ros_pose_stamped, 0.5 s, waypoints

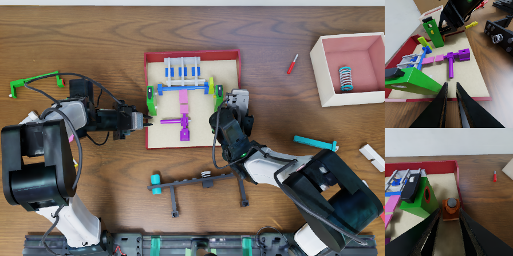R 374 -86 69, 86 -6 -50, -7 -100 1, 33. L 328 145 67, 16 -88 -45, -97 -4 -26, 16. Camera 24 27 900, 32 0 -95, 0 -100 0
right_pose: {position: {x: 0.3742, y: -0.0855, z: 0.0692}, orientation: {x: 0.867, y: -0.026, z: 0.497, w: 0.022}}
right_gripper: {position: 0.0330}
left_pose: {position: {x: 0.3281, y: 0.1451, z: 0.0671}, orientation: {x: 0.568, y: -0.635, z: 0.447, w: 0.273}}
left_gripper: {position: 0.0160}

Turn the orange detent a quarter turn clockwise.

right_pose: {position: {x: 0.3617, y: -0.0870, z: 0.0746}, orientation: {x: 0.868, y: -0.022, z: 0.497, w: 0.016}}
right_gripper: {position: 0.0325}
left_pose: {position: {x: 0.3280, y: 0.1449, z: 0.0669}, orientation: {x: 0.568, y: -0.635, z: 0.447, w: 0.273}}
left_gripper: {position: 0.0163}
